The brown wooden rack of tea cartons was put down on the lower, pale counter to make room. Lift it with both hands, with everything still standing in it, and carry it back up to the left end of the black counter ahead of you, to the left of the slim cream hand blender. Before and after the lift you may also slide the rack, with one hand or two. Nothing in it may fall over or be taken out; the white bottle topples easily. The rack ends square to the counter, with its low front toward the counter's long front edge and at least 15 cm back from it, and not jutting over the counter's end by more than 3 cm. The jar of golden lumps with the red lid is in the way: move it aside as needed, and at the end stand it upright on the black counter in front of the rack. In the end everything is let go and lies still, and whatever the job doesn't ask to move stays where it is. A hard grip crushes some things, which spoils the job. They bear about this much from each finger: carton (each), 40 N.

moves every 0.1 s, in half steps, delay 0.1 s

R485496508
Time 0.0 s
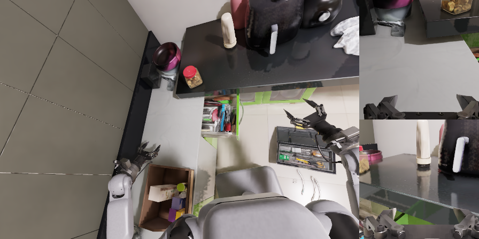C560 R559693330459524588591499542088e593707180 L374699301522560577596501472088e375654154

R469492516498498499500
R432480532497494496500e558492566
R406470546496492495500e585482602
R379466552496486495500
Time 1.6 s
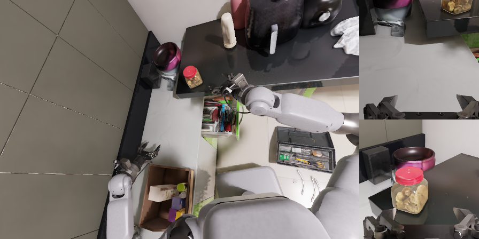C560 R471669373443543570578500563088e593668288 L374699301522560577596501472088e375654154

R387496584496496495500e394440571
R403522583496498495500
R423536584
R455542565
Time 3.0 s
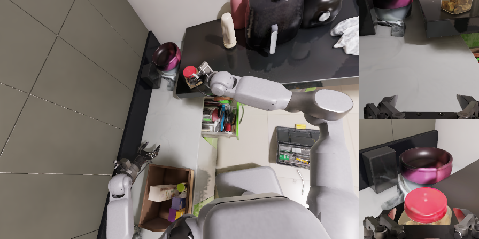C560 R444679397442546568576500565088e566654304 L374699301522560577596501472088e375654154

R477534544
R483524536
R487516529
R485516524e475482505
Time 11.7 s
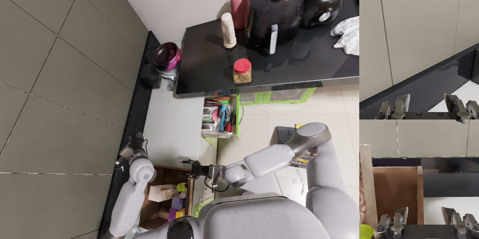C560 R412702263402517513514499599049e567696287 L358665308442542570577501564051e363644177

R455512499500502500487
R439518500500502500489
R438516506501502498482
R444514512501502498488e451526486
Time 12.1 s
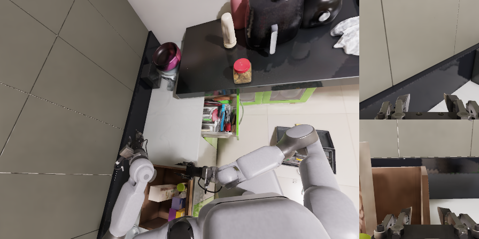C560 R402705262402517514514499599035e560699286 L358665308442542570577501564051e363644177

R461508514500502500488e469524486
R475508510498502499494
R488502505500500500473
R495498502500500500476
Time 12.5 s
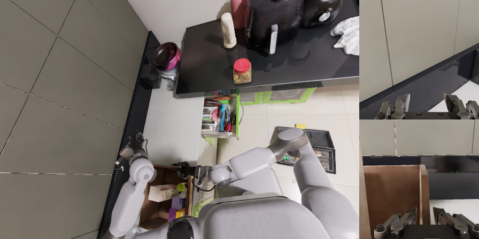C560 R396706264403517515515499599013e554701285 L358665308442542570577501564051e363644177

R499496502500500500485
R499496502500500500490
R499492502500500500490
R499490502500500500490
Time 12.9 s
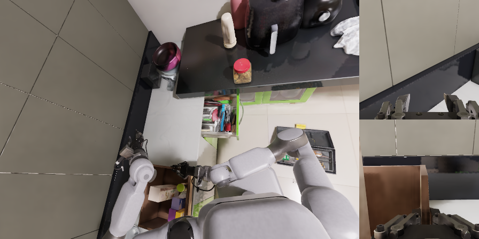C560 R396706264403517514514499599011e553702285 L358665308442542570577501564051e363644177

R499490502e500506496
R499490502e501506494
R498490504
R498490504
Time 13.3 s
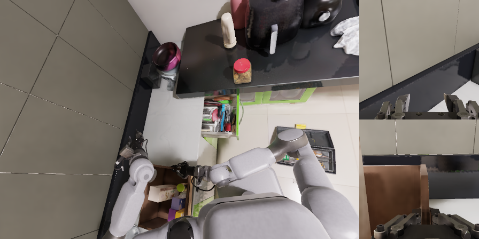C560 R396706264403518514514499599011e554702284 L358665308442542570577501564051e363644177

R499490502
R499492502
R499492502
R499492502
R499492502
R499494502
R499494502
R499494502
R499494502
R499494502
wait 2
R502496505
R502494510500502500490
R503494524500504500490
R506494532500506500490
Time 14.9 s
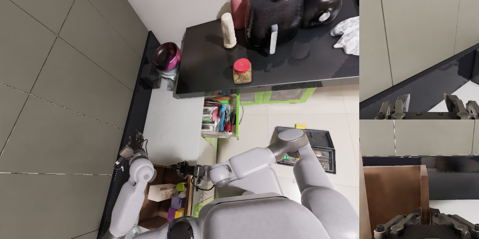C560 R396705266403518515515499599011e554702285 L358665308442542570577501564051e363644177

R507498547500508500490
R507500556500508500490
R508502563500510500490e517504493
R508502567500512500490e515508492
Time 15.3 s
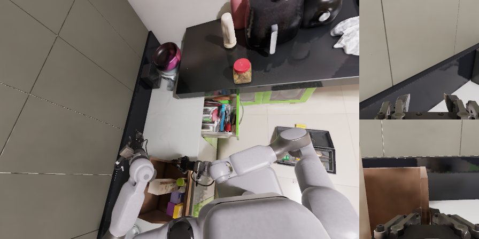C560 R397704275404517520521499598011e556701285 L358665308442542570577501564051e363644177

R510504568500512500490
R511504566500510500490
R511504566500510500490
R512508569499510497490
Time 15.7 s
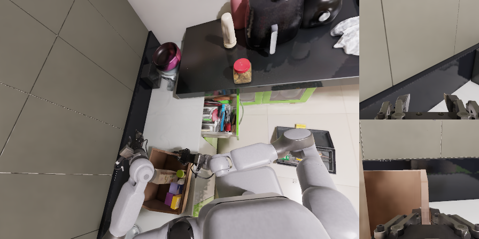C560 R399703287405516527527500596011e558702284 L358665308442542570577501564051e363644177

R511510571499512497490
R511510571499512497490e507504495
R511512571499512497490e506506492
R512514569499512497490
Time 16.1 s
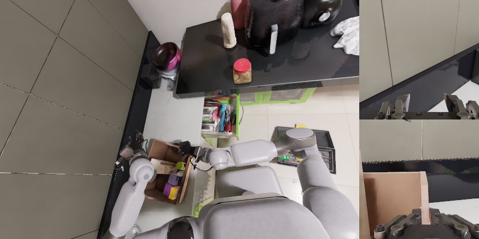C560 R400702299407516534534500594011e559701284 L358665308442542570577501564051e363644177

R513514567499510497490
R513516567499510497490
R513516570500512496490
R514516573500512496490
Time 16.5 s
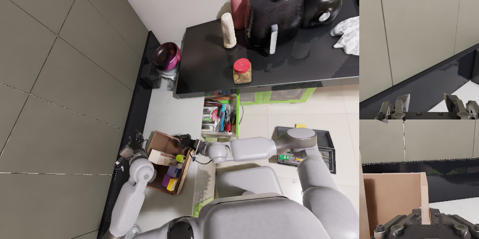C560 R402702312410515540541500591011e559701285 L358665308442542570577501564051e363644177

R514518573500512496490
R513518570499512497490e498502499
R513518567497512496490e496504498
R513518567498512495490
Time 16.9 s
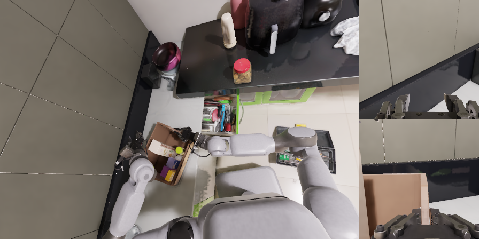C560 R403701325413515547547500588011e558700285 L358665308442542570577501564051e363644177

R512520565498512495490
R513520567498512495490
R513520570497512496490
R515522571499512497490
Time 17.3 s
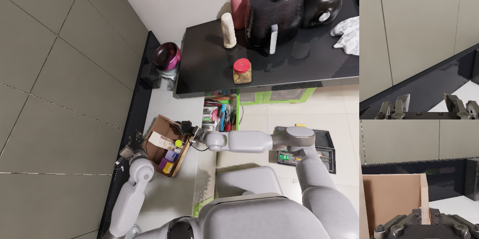C560 R404701336416515552553500585011e556700286 L358665308442542570577501564051e363644177

R515522571500512496490
R514522568498512495490
R514522568496512494490
R514522568498512495490
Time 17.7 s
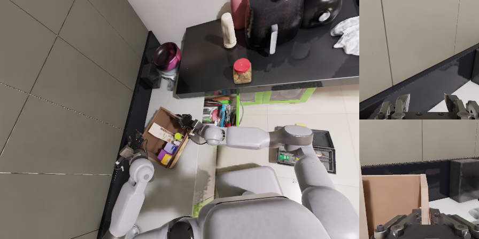C560 R405701346419515557558500582011e554699287 L358665308442542570577501564051e363644177

R514522568498512495490 L500506500
R516524569497512496490 L501512498500498500500
R515524566497512496490 L504532497497494501500
R515526562498512495490 L507546495497492501500
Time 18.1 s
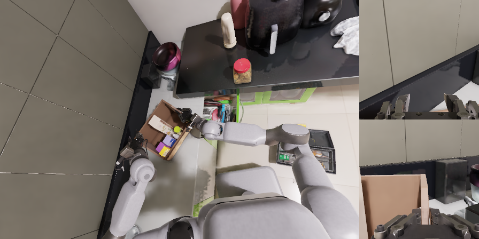C560 R406701359424515563564500577011e551697288 L358668308439541568575501567051e362644179

R514528552498510495490 L512564495498492499500
R514530543498508495490 L511572492498490499500
R514532534496506494490 L510580494496492500500
R513532527496506494490 L505580498496494500500
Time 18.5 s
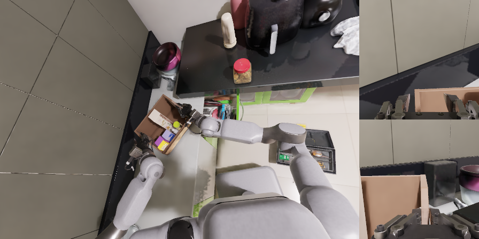C560 R407701364426514566567500575011e549697289 L359679307435541564570500571051e361643184

R511532517496504494490 L500570500
R512532511496502494490e508484511 L495560502
R513532509496502494490e509482514 L495542502
R513532509498502495490 L495530502
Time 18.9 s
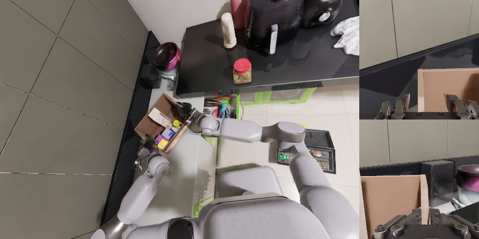C560 R406701366427514566567500574011e548695290 L359690308434542563569501572051e360643188

R513532509498502495490 L499514502
R513532509496502494490 L500508500
R512530508496502494490
R512528508496502494490
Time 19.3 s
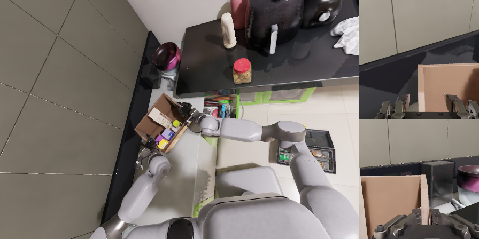C560 R406701366427514566567500574011e548694291 L359691308434542562569501572051e360643188

R512528508498502495490
R512528508498502495490
R512528508497502496490
R512528506497502496490
R512528506496502494490
R511526505496502494490
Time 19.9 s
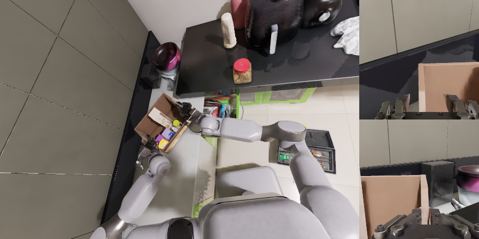C560 R406701366427514566567500574011e548694291 L359691308434542562569501572051e360643188

R511526505497502496490
R511526505
R511526505
R511526505498502495490
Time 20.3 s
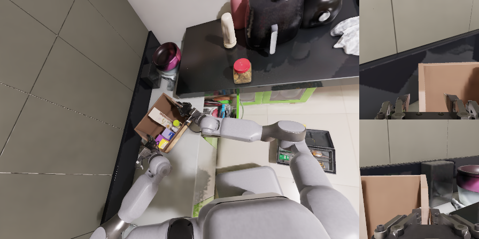C560 R407701366427514566567500574011e548694291 L359691308434542562569501572051e360643188

R511526505498502495490
R511526505497502496490
R511526505497502496490
R511526505498502495490
R511526505498502495490
R509524505 L492506503500498500495
R509522505 L484510505500496500495
R507518504 L469522516500496500485
R505514503499502497490 L457530527500498500488
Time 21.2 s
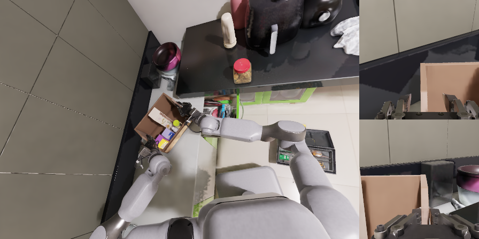C560 R407701366427514566567500574011e549694291 L355694310433542562568501573040e360643190

R504510502 L454530528500498500483
R500506500500500500490e503488508 L459524526500498500489
R500504500e503484511 L474516520500500500490
R498504499 L481510515500500500495
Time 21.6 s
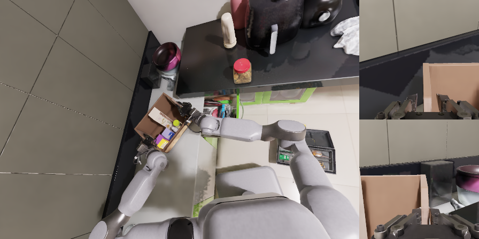C560 R407701366427514567567500574011e549693292 L348698315433542562568501573025e359644192

L492504507500500500474
R499504497 L496502503500500500476
R499502497 L500500500498500499486
L498498499498498499490
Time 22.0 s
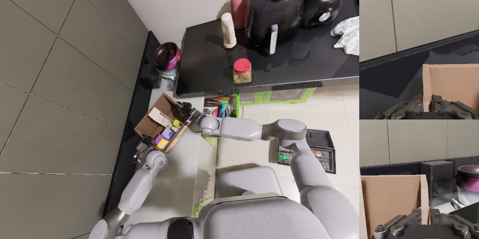C560 R407701366427514567567500574011e549692292 L347699316433542562568501573011e359644193

R501496498 L498494499500498500490
R500492500e503482511 L498488499500500500490
R500484500e504480513 L498480499
R498474499 L498472499
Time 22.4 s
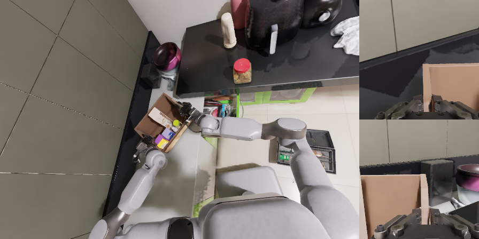C560 R406701366427516566567500574011e549690293 L348699315434544561568502573011e359644192

R500466500 L499464502
R501460503 L498456504
R500456504 L498456508505498503490
R499454506504500505490 L497456510507498504490
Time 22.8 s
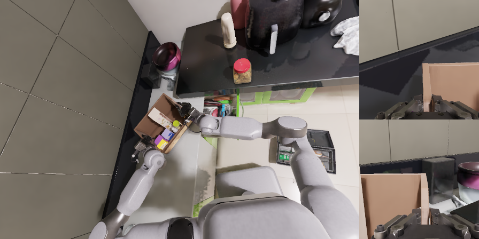C560 R406700365427517566567500574011e549689294 L348696315434545560568502574011e359644192

R501462507504500505490 L497464510507500504490
R500468504504500505490 L495470506505500503490
R498470504 L495472506
R498470504 L495474506
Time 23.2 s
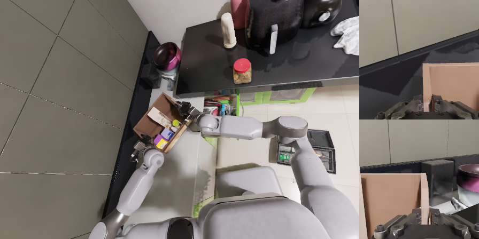C560 R407699365427517566567499574011e550688295 L348695315434544560568503573011e359644191

R498472504 L495474504505500503490
R498472504 L495474504505500503490
R500476504 L497480505
R500486504 L498488504
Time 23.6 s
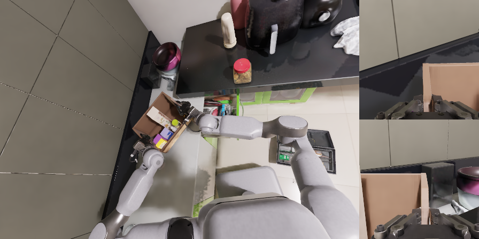C560 R407696366427515566567499574011e549688295 L348693315433543561568502573011e359644191

R499492502 L499494502
R500494500 L497496501
hold
hold
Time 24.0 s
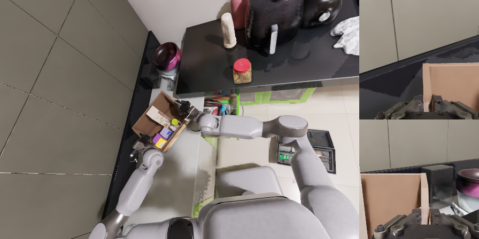C560 R407695366427515566567499574011e549688295 L348692316433542561568502573011e359644191

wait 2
R500488500 L498490499
R500478500 L498478499
R500456500 L500456500
R502440501 L501440503
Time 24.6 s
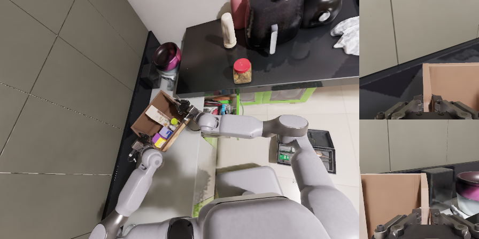C560 R407691366427515566567499574011e550686296 L348688316433543561568502573011e359644191

R510422507500504500490 L504422513501502498490
R517414511499506502490 L506414523503506499490
R528418519499510502490 L513418540502508501490
R538426526500512500490 L520424553502512501490
